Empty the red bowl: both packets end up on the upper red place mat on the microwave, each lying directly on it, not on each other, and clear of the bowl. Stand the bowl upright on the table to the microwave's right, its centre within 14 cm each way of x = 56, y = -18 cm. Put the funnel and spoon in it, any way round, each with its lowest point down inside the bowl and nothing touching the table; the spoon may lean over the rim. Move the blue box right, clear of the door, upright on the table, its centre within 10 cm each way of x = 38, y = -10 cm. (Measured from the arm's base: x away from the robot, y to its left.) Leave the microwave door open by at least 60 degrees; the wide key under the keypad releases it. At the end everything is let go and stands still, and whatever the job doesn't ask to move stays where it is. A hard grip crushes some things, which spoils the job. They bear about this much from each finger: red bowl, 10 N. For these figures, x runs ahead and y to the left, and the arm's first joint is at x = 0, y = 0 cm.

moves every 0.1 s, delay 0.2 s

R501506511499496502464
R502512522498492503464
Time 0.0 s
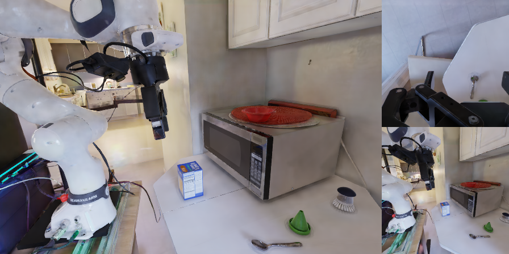C517 R485535350513598486494514599088e360475392

R505523542496485506466
R506531558494479509476
R508537569493475510486
R508541573493473511495
R509542574494472511500
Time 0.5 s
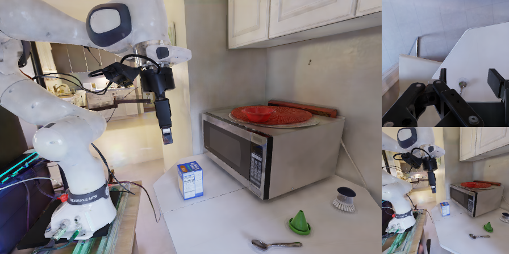C517 R486542362509598484480517596055e361474390

R511542573494472511500
R512542573494472511500
R512542574494472512500
R512543575494472513500
R513543575494472513500
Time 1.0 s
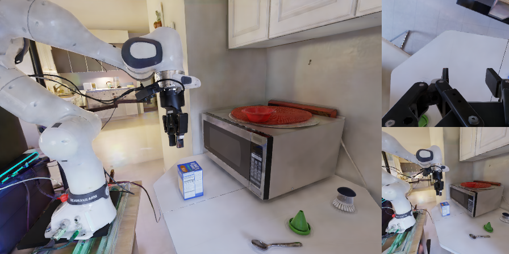C517 R488557389502597476446522581053e370469386

R515542576495472513500
R517541578495472514500
R517541579495473514500
R518542580494473515500
R519543580494473515500
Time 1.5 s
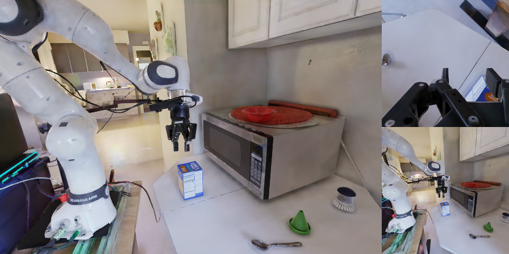C517 R489573416500594467418519554053e391462390

R520543580493472514500
R522543578493472513500
R522543576492473513500
R520535563493478511500
R517527550494483509500
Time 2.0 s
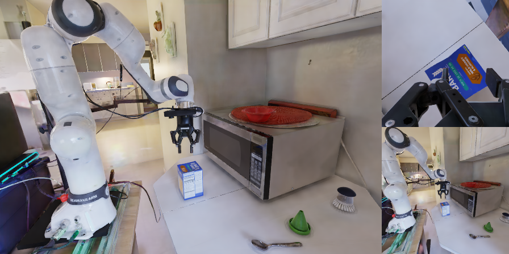C517 R492588445498591459403508522053e418461403

R515515530495489506500
R512504515496494504500
R510497506497496502500
R508493502498497501500
R506492500498498500500
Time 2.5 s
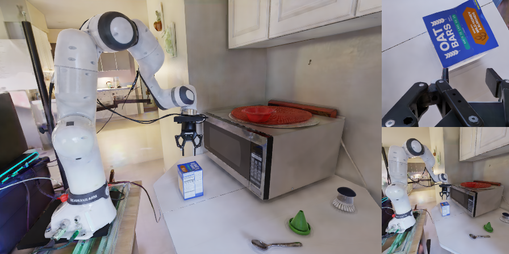C517 R494598460497589455400500506053e435467414

R505493499
R504495500
R503497500
hold
hold
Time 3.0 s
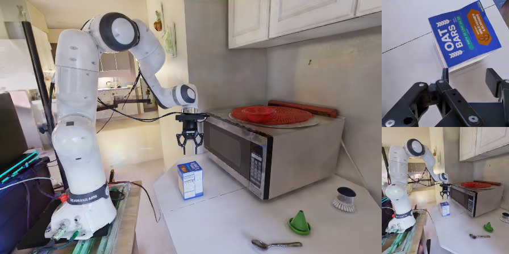C517 R496597460498588453400500504053e436468415

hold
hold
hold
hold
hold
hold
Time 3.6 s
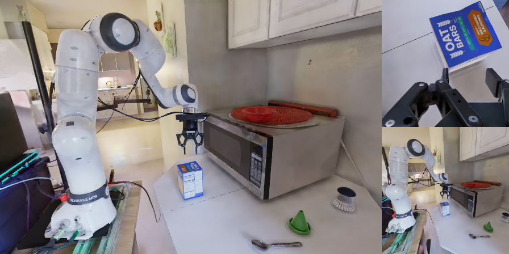C517 R496597460498588453400500504053e437468415

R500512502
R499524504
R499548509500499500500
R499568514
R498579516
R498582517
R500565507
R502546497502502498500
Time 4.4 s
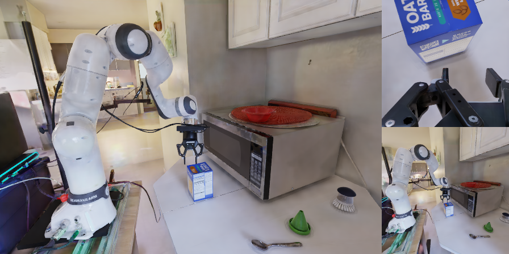C517 R495614462498587452400498501053e445474420

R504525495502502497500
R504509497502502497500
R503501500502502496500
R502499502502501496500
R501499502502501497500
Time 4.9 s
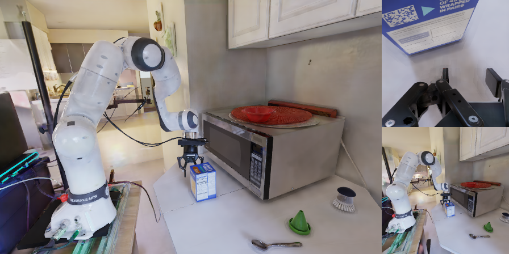C517 R495629461497587451400497501053e454482425

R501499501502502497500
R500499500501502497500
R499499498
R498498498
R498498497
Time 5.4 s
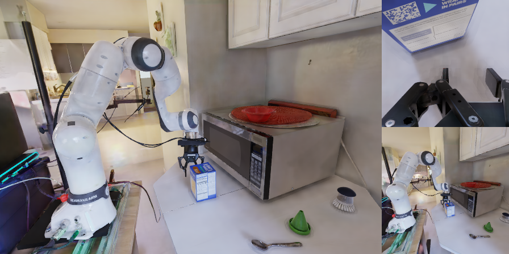C517 R496629462498588453400499502053e454482425

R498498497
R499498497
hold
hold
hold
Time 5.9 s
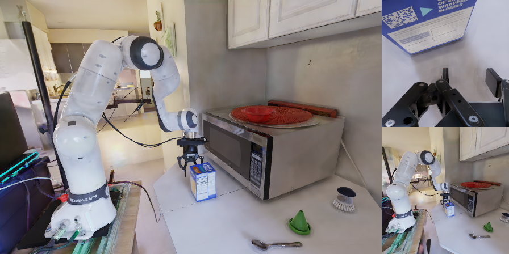C517 R495628461499588453400500503053e453481425

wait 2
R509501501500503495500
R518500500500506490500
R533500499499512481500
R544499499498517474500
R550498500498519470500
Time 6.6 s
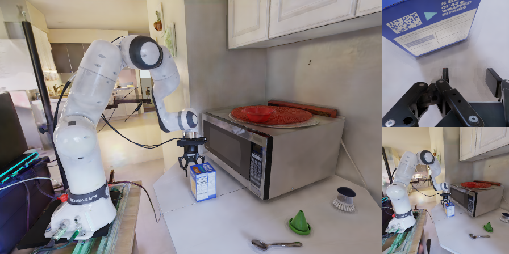C517 R498628461503588453400506506053e452481425

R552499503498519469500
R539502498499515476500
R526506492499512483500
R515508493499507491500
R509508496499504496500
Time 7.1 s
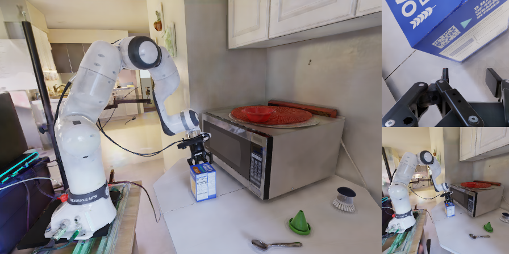C517 R513625458523583449412540526053e451482428

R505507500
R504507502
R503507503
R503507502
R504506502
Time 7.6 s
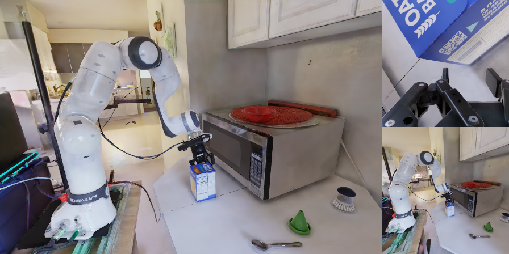C517 R515626456525582448416545530053e451482429

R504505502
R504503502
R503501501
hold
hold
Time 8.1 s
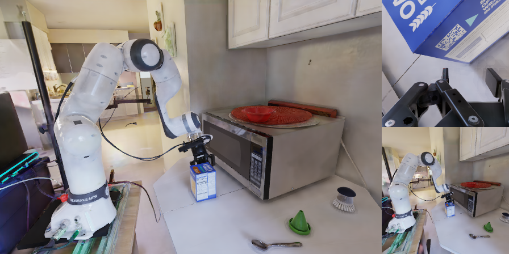C517 R516628457525582448416545530053e452483430

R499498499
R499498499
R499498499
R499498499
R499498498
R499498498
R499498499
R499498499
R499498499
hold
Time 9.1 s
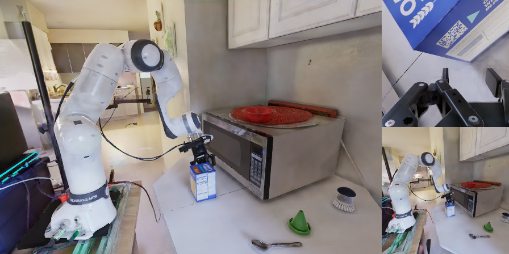C517 R516628457525581447416545530053e452484430

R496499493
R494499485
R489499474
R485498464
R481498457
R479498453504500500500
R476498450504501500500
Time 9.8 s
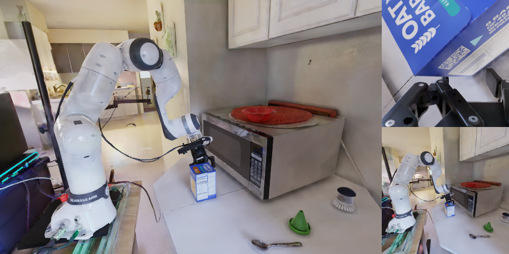C517 R515628451525580445416546528053e451482429

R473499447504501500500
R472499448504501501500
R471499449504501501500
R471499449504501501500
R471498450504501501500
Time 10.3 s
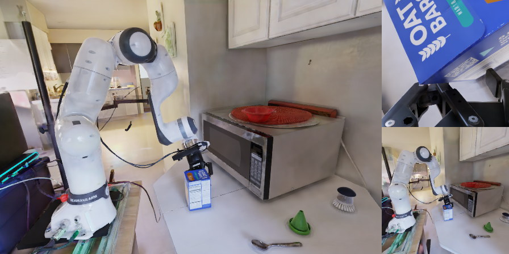C517 R510628433526579445416547527053e448477423

R471498450504501501500
R471499451505501501500
R472499455505501501500
R473499459505502501500
R478499473504502501500
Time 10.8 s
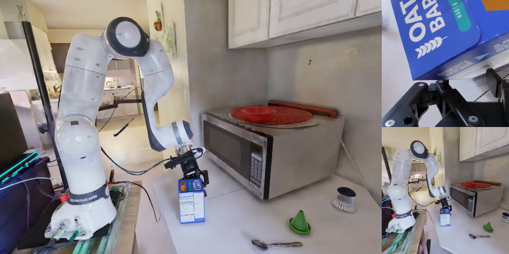C517 R504628415527579445416547527053e445472416

R483499485504502501500
R488499495504501501500
R490500499504501501500
R491501500504501501500
R491501500504501501500
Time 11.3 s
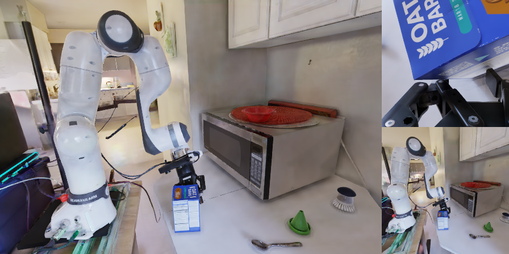C517 R500627407526579445416547528053e444470411

R492501499504501501500
R494501499503501501500
R496500498
R498500499
hold
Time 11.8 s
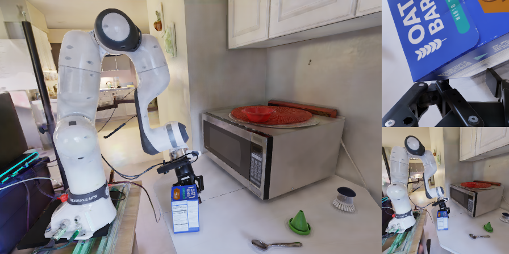C517 R498627407525581447416545530053e443469410

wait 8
R498494511
R494487522
R506481528508500501460
R518477530514500503460
R543476522524500504460
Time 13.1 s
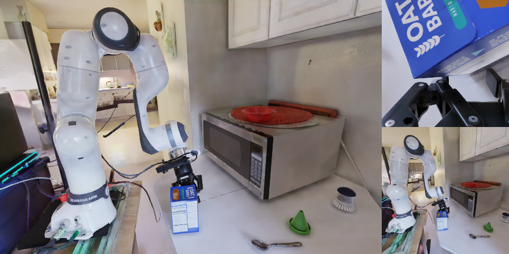C517 R498627408524582448416545531053e442469410

R562478514532501506460
R569481506533501506469
R559487500526500504478
R552491503522499503488
R541497510519498503500
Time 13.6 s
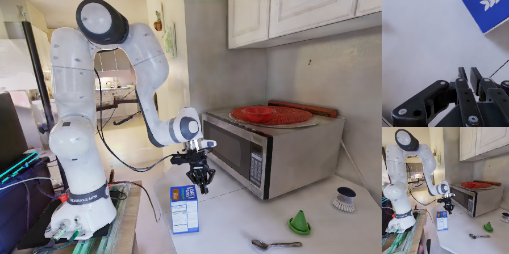C517 R513619416517596478415526546008e439466402

R547502515522499503500
R542505514518500501500
R557508512524502500500
R566518511526507496500
R577526511529511491500
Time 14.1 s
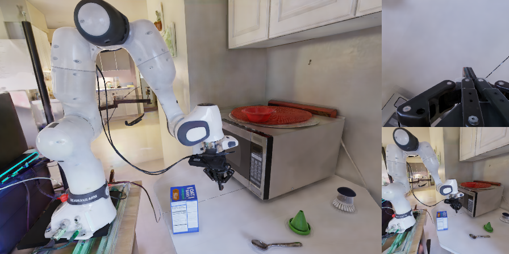C517 R528615416515599503416511553000e444468395

R579536509527515488500
R576543510525518486500
R564537515520514489500
R554529520515510492500
R543517522510505495500
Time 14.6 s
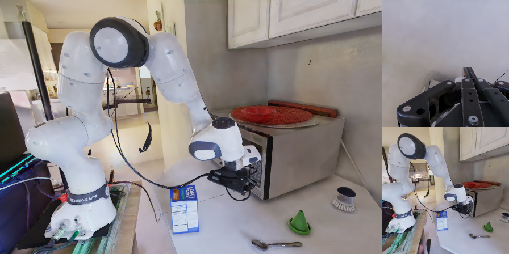C517 R551622414530592526427504568000e460480380

R535507523507503497500
R529501522505501498500
R525500520503500499500
R517502518
R511504515
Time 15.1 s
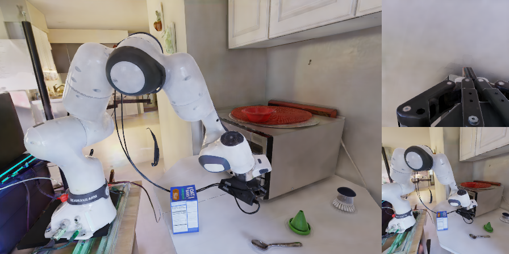C517 R564627417537587532432502573000e470491372

R508505512
R508504512
R508504512
R508504512
R508504511
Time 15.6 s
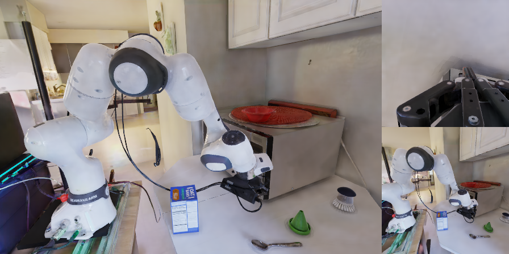C517 R565627418537587532432502573000e470492373

R507502508
R505501504
R504499502
R504498501
R504498501
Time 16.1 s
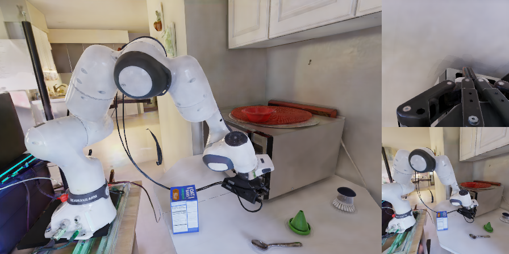C517 R566628421536587534432499573000e472494374

R504498501
R504498501
R504498501
R504498501
R504498501
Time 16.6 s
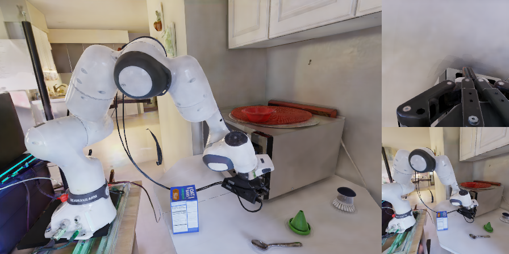C517 R566628421536587534432499573000e472494374

R504498501
R504498501
R504498501
R504498501
R504498501
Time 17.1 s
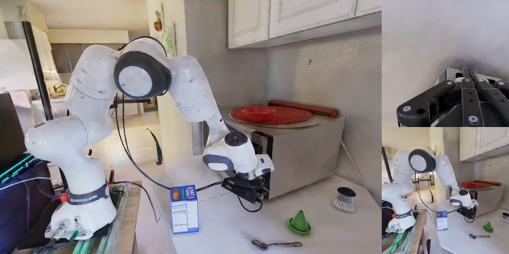C517 R566628421536587534432499573000e472494374

R504498501
R504498501
R504498501
R494494495
R484491488
R472480479500500500532
R460470471499500501532
R461447470495499504530
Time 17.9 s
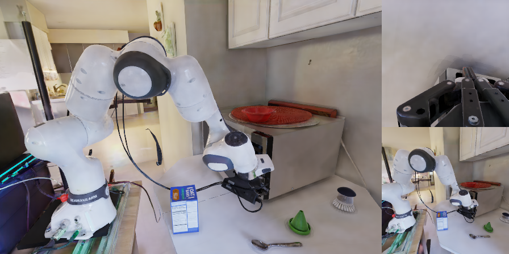C517 R566628421536587534432499573002e471492374

R465427471491498506521
R468412478488498510512
R468404483487499512500
R467404481485501512500
R470407478484501512500
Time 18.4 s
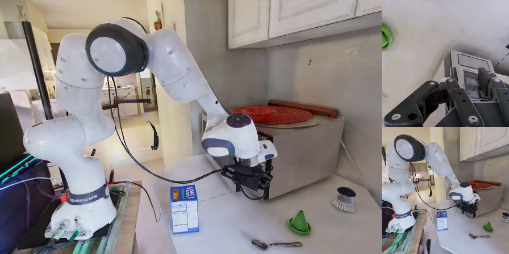C517 R563609415531589534429498571033e458480375

R472413474484502513500
R475418472485502513500
R481421474485503513500
R486423477486503512500
R498430492488505510500
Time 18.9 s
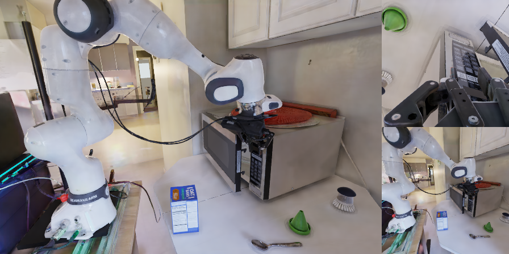C517 R559572414519596522427499568033e438465389

R509436505490506509500
R523454523493507506500
R535469535496508503500
R546485545498509501500
R551494549500509501500
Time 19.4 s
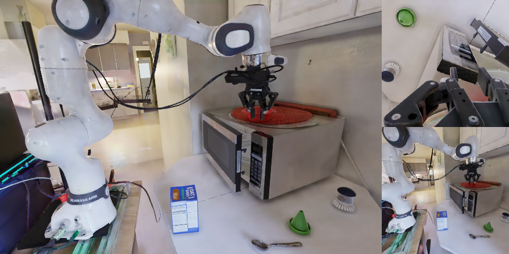C517 R562542420512598512428500569033e436465393

R549498555501509501500
R546499559501509500500
R533503562500508500500
R522505564499507500500
R513507551498507501500
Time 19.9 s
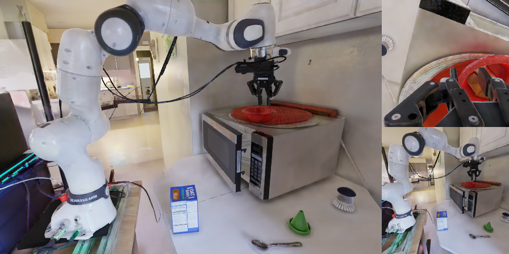C517 R576535446515598515432499573033e452473395

R508507537498506501500
R507506513497506501500
R507505495497505500500
R507505485496505500500
R505505482496505500500
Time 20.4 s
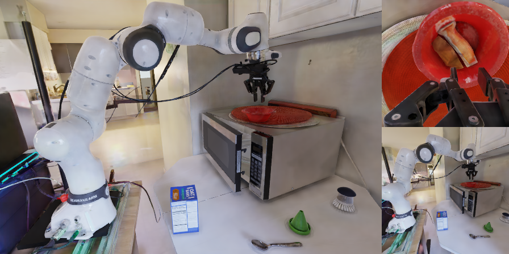C517 R579536468515597518433497574033e461480402

R503505483495505500500
R502506484495504500500
R502505487496503500500
R501504491498502500500
R500502495
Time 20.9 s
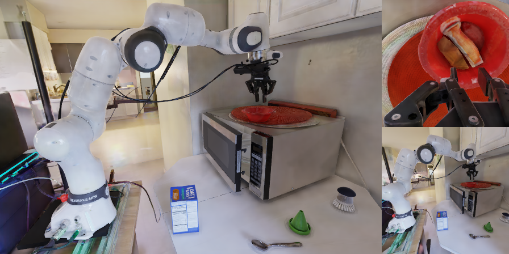C517 R580537466516598515435499576033e462481402

R499501498
R498500500
R497500501
R497500501
R497500501
